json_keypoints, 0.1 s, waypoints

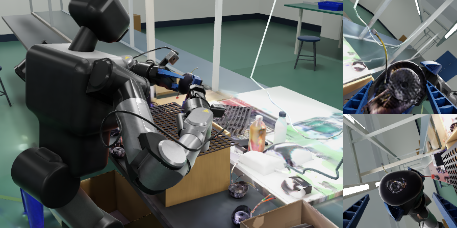R 342 -163 381, 69 72 10, -15 27 -95, 100. L 376 -117 389, 14 -99 1, -71 -10 70, 80. Camera -689 -1035 844, 68 63 -38, 68 -73 0
{"right": {"points": [259.9, -250.0, 369.5, 351.2, -179.9, 438.6, 333.2, -147.0, 324.1]}, "left": {"points": [359.1, 1.3, 388.0, 340.5, -122.3, 423.7, 411.6, -112.7, 353.9]}}

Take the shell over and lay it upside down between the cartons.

{"right": {"points": [285.0, -223.3, 374.3, 376.5, -153.1, 443.1, 357.8, -120.1, 328.5]}, "left": {"points": [359.5, 1.2, 388.2, 354.7, -120.4, 410.1, 397.4, -114.8, 368.4]}}
